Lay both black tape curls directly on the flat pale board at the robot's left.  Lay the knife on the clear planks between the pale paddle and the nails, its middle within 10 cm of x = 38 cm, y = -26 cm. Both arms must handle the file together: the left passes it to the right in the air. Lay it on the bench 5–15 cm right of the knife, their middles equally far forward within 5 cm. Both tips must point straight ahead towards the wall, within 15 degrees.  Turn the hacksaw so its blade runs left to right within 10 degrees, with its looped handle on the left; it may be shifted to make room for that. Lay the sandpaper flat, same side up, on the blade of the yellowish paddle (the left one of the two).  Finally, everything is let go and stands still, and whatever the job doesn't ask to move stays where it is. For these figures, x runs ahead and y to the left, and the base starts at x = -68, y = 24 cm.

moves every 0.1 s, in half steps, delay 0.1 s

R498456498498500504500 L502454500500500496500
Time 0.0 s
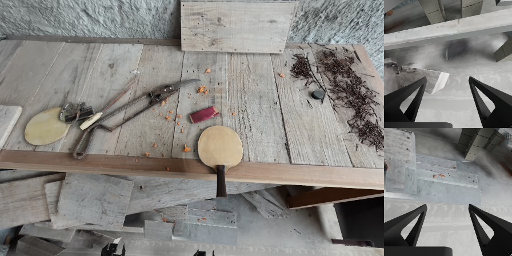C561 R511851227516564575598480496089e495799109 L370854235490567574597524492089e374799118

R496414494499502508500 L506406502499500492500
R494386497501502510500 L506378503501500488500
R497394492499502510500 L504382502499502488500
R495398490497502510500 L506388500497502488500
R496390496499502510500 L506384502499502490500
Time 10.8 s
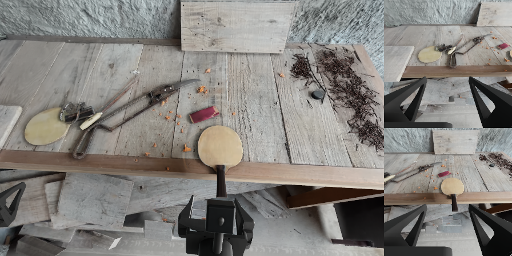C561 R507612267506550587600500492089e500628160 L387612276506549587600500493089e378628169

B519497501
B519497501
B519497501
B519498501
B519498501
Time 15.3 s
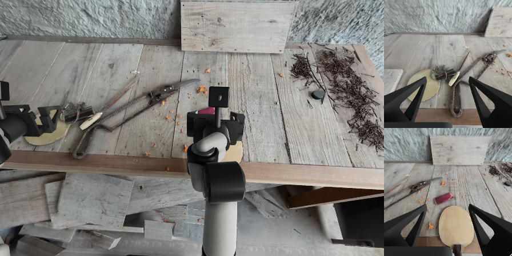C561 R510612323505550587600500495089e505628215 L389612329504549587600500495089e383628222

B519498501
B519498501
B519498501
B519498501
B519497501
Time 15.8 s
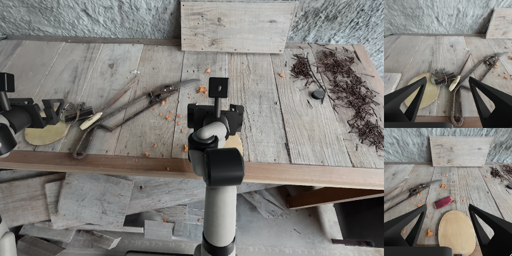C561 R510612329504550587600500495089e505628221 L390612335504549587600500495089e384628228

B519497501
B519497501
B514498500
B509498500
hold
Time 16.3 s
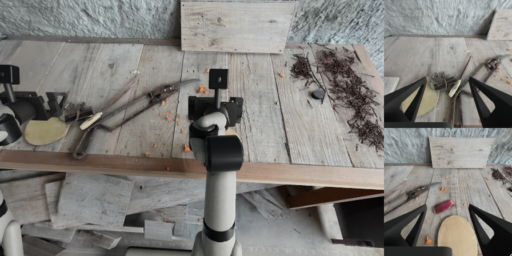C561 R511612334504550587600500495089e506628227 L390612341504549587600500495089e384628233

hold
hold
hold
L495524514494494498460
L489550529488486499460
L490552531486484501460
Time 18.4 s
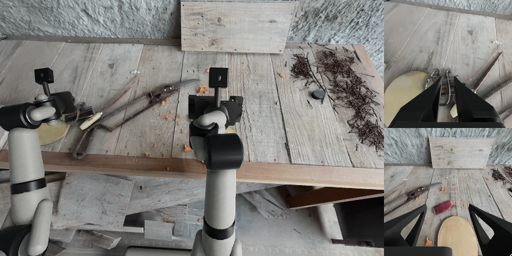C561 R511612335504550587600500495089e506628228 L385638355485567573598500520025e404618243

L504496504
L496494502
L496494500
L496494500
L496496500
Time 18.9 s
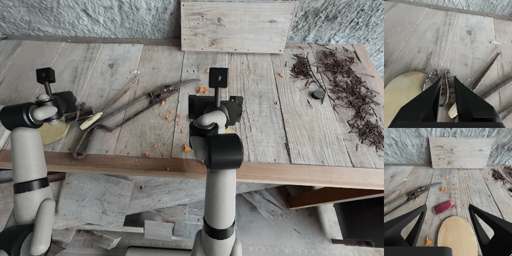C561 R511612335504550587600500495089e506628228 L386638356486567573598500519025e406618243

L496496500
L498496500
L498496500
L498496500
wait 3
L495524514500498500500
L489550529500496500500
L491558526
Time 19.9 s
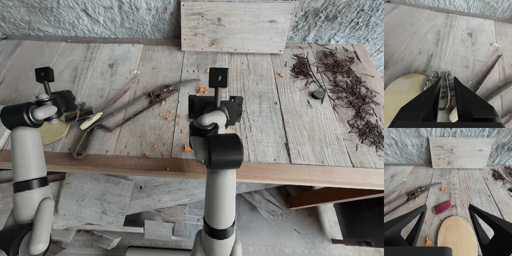C561 R511612335504550587600500495089e506628228 L385640358485566574598499520025e406617243

L497548514
L496538506
L496526502
L496526498e512494501
L496514498e512494501
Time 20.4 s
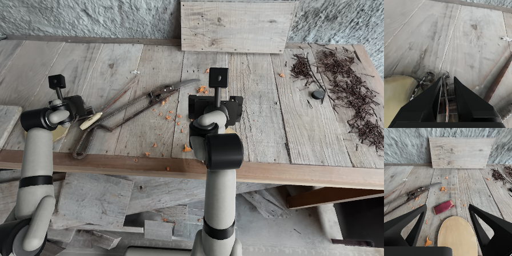C561 R511612335504550587600500495089e506628228 L384651361485566573598499521025e405613245

L506506498
L516498501500502498474
L510498502500500498474
L508500500500500500487
L508502500
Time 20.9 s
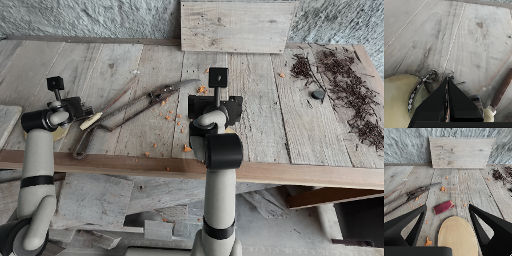C561 R510612335504550587600500495089e506628228 L382652361483566573598500522002e406613245

L504502500
hold
L502468492
L503438484
L505416484
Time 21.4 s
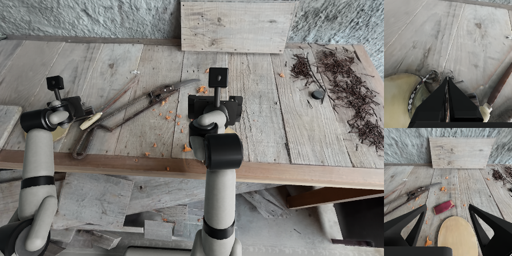C561 R510612335504550587600500495089e506628228 L383649360483566573597500522002e407614244

L507418484
L504454490
L500482498
hold
L500504498
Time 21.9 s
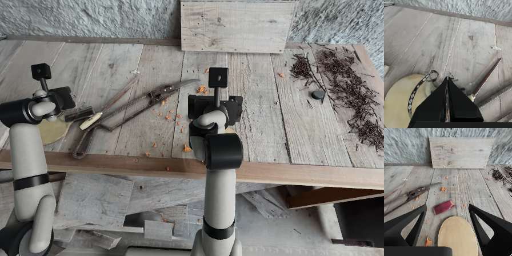C561 R510612335504550587600500495089e506628228 L384635358483565574598500522002e408615244

L500504498
L500504498
hold
hold
hold
hold
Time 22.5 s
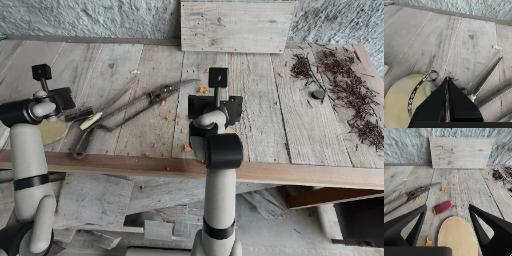C561 R510612335504550587600500495089e506628228 L384636357483566574598500522002e408615244

hold
L472498493
L441498487502496500498
L415496482504494502498
L433496487504494502498
L437496487
L433492487504496500498
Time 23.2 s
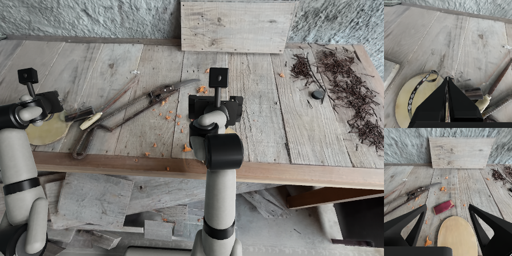C561 R511612335504550587600500495089e506628228 L373637355482565574597500523002e403618243

L419490484506494502498
L437494487504494502498
L441496489
L435490489504496500498
L415490484506494502498
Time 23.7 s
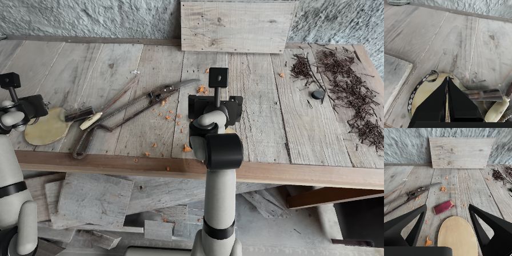C561 R511612335504550587600500495089e506628228 L359637351480564574597500526002e396620241

L439488489506496502498
L441490489504496502498
L435488489506496500498
L417488484506494502498
L439490489504496502498
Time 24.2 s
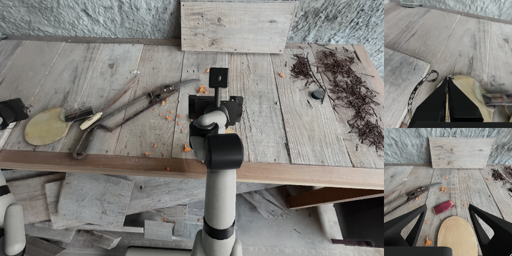C561 R511612335504550587600500495089e506628228 L343637348477562575596500529002e389621240

L443492491504498502498
L435492489506498500498
L417488482506494502498
L439488487504496502498
L445488491504498502498
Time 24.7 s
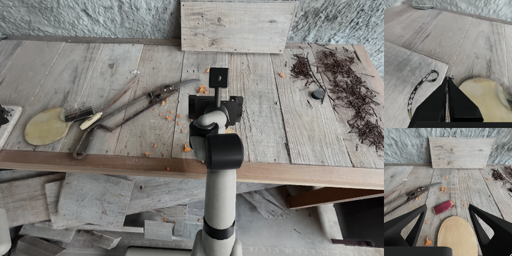C561 R511612335504550587600500495089e506628228 L328638344474561575595500533002e382620238

L435488491506496502498
L417484484506494502498
L441482489504496502498
L452492492506498502498
L456500496506498502498
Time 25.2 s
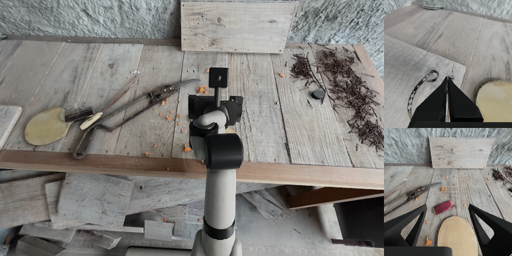C561 R511612335504550587600500495089e506628228 L314638341471559575594501535002e376617237

L454508492
L466500494
L484498499
L492500504
L496508502
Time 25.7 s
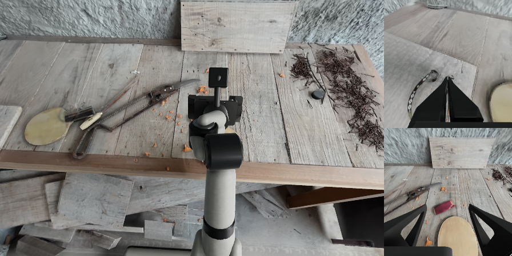C561 R510612335504550587600500495089e506628228 L308642340470558576593501536002e373616236

L496508500
L494504500
L494504500
L494508500
L494506500
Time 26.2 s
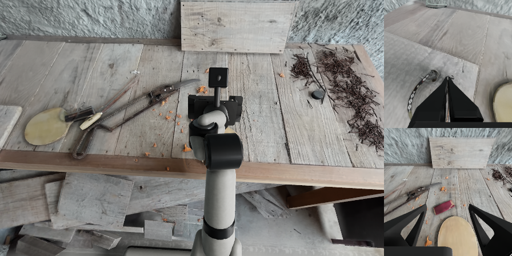C561 R510612335504550587600500495089e506628228 L307645340471558576594501535002e373616236

L494502500
L494498498504496500524
L494498498502496500524
L496498498502498500519
L498490502
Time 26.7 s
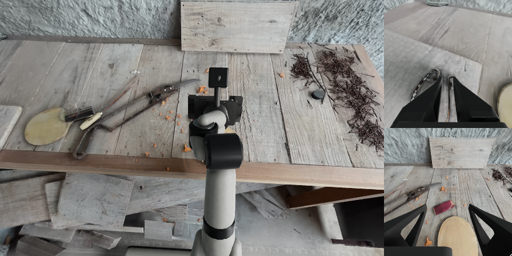C561 R510612335504550587600500495089e506628228 L307648340470558576593501536023e373616236

L498488502
L498490502
L498492502
L498496500
hold
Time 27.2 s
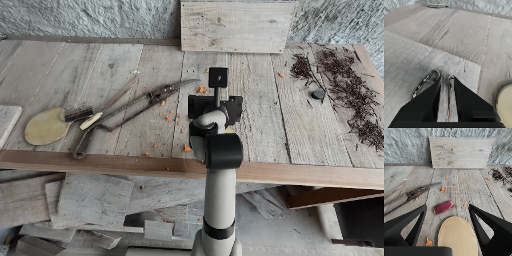C561 R510612335504550587600500495089e506628228 L307647340470557577593500536025e373617235

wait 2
L509454490
L519412477500504500500
L545430486498514500540
L566474499494522502540
L576512498490524500540
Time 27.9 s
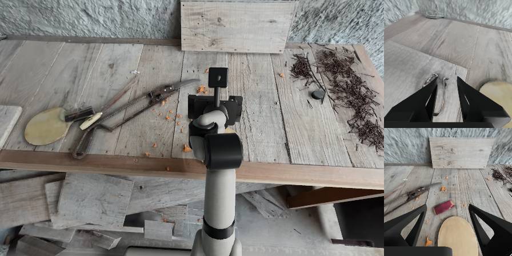C561 R510612335504550587600500495089e506628228 L313632339474555579595500531048e374620234

L544516494492514500525
L540506498496512502513
L554504501496518502500
L576504506494524502500
L546512500494516500500
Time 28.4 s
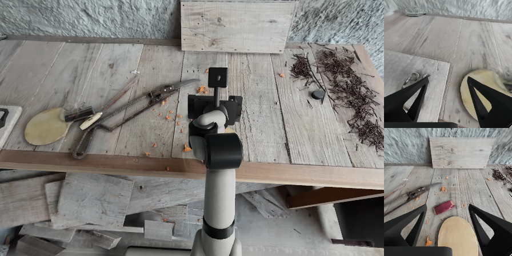C561 R510612335504550587600500495089e506628228 L328634339487558580599502515083e374626231

L544510500496516500500
L558506501496520502500
L580508506494524502500
L550508502494516500500
L546506500496516500500
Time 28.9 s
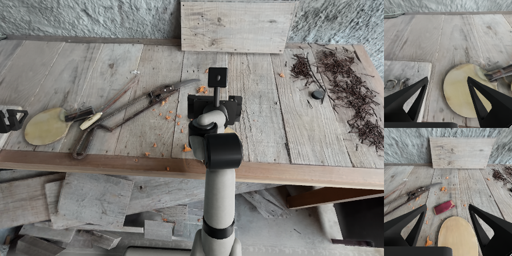C561 R510612335504550587600500495089e506628228 L343636341499561579600504499083e373628228

L558506501496518500500
L580510504494524500500
L552508502494516500500
L546504500496516500500
L558504501494520500500
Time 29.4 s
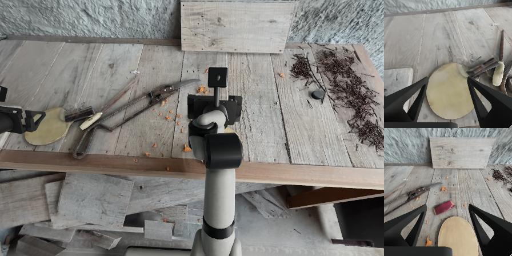C561 R510612335504550587600500495089e506628228 L357638342509563577599504484083e373629228

L580506506494526500500
L552504504496516500500
L546498504498514500500
L560502503496520502500
L580504504494526502500
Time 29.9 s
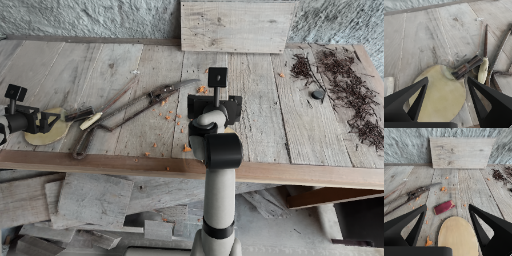C561 R510612335504550587600500495089e506628228 L371641343520566572595504470083e372628228

L548498504498516500500
L542500504498514500500
L560506505496520500500
L580508506494526500500e501472516
L548500504496516500500
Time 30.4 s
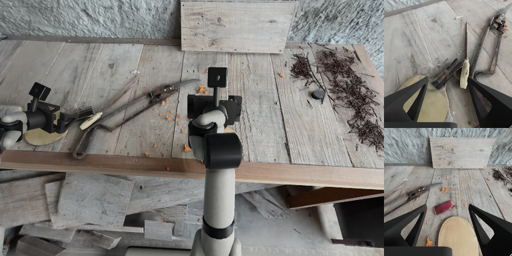C561 R510612335504550587600500495089e506628228 L387642344532568565588503453083e373625230

L544498504496516502500
L552502506496518504500
L576506504494524502500
L546500504498516500500
L548498506498516500500
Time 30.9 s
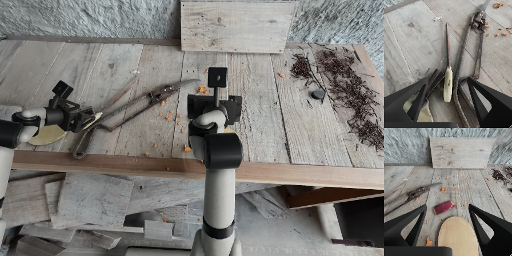C561 R510612335504550587600500495089e506628228 L402643345541571557580502440083e374620234

L560504505496520502500
L576504504496524502500
L554496505498516502500
L538496504498512502500
L536500504496512502500
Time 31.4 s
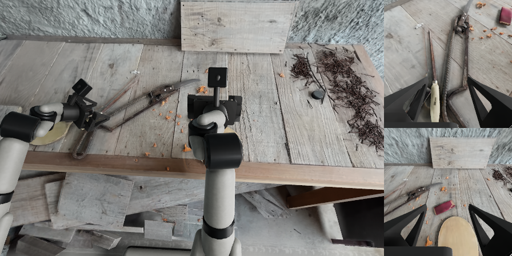C561 R510612335504550587600500495089e506628228 L415644346549572549570501429083e378616238

L540504502496512502500
L534500502498510502500
L528498501498510500500
L520500499498508500500
L516502499498506502500
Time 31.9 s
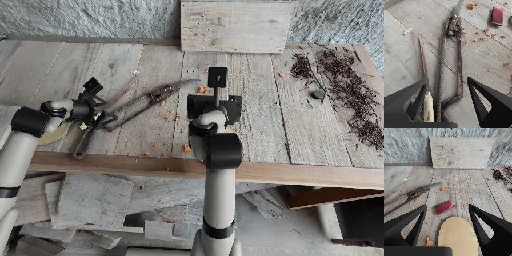C561 R510612335504550587600500495089e506628228 L422645347552573544564500423083e382613240

L518502499498506502500
L518502499498506502500
L518500499500506502500
L512500499
L506500498
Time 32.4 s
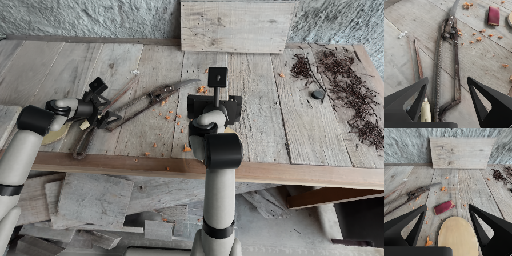C561 R510612335504550587600500495089e506628228 L426645347554573542561500421083e383611241

hold
hold
hold
L502506500
L504512502
L504512502
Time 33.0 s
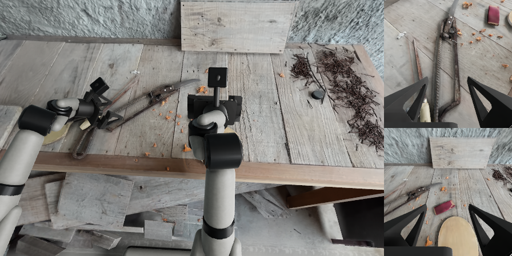C561 R510612335504550587600500495089e506628228 L426645347553574542561501421083e384611242

L504512502
L504514504
L502510504
L502510504
L502512504
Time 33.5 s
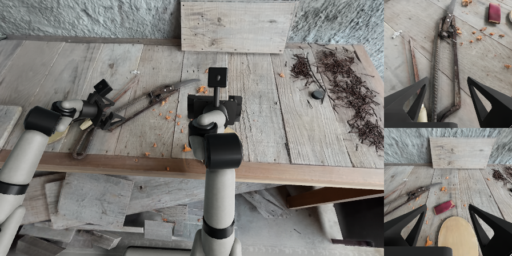C561 R510612335504550587600500495089e506628228 L428648348554574541560500420083e386612242

L502512504
L502512504
L500516504
L498514504
L498514504
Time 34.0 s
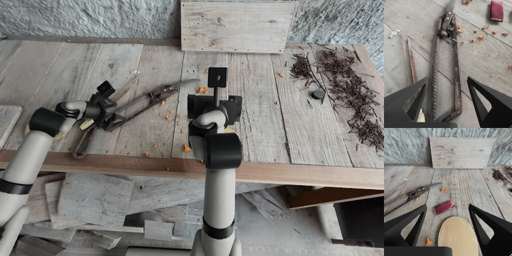C561 R510612335504550587600500495089e506628228 L429650349554574541560500420083e387612242

L498514504
L500512502
L498514502
L496516504
L496514502
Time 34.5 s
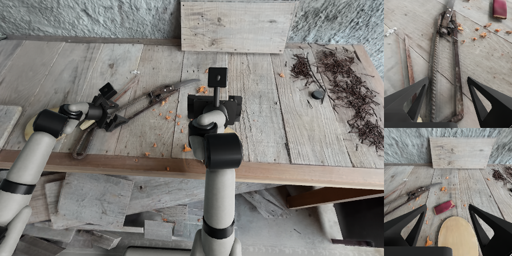C561 R510612335504550587600500495089e506628228 L429653349554574541560501420083e388612242

L498514500
L498514502
L498514502
L496516500
L498516500
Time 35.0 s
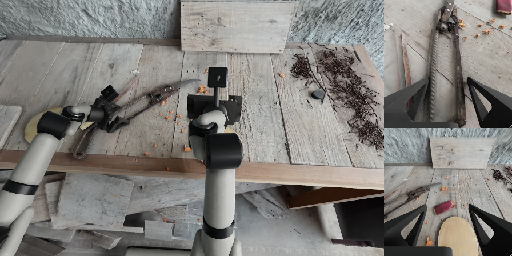C561 R510612335504550587600500495089e506628228 L429656349554574541560501420083e389613242

L496514500
L500500500500500500500
hold
hold
hold
L498500500500500500469
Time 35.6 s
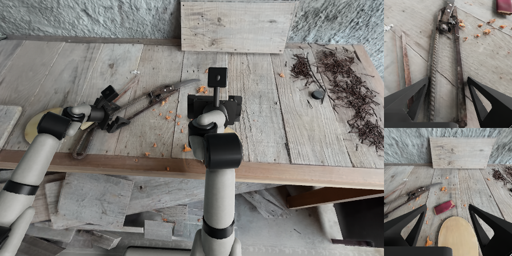C561 R510612335504550587600500495089e506628228 L429656350554573541560501420083e389613242

L500502500500500500469
L500502500500500500481
L500502500500500500485
L500500500500500500485
L500500500500500500485
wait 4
L498490496
L496478494500498500490
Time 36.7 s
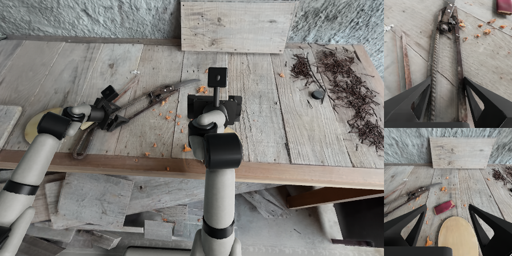C561 R510612335504550587600500495089e506628228 L429656350554573542560501420068e388614242

L487478481500492500490
L479484469500488500490
L472486467502488500490
L468486467500488500490
L468486467500488500490
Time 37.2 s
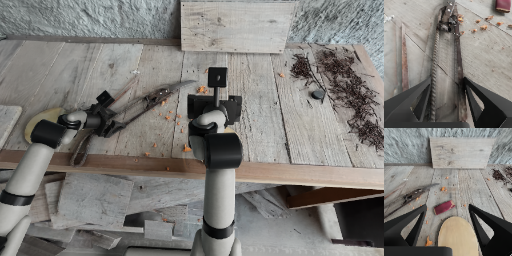C561 R510612335504550587600500495089e506628228 L426656343551574544565500424068e383621237

L468486467502488500490
L462486468502492500490
L462486466502494500490
L456486466
L456486466
